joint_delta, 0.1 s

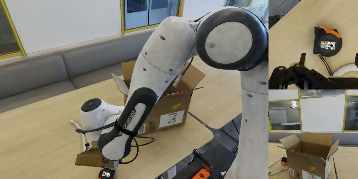R joints 14 21 24 -136 -17 151 90, 376 319 97, -6 -2 -100, 62 78 -5, 84. Camera -30 429 790, 69 -44 -58, -53 -85 0

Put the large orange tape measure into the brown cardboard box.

R528567465523464541526500
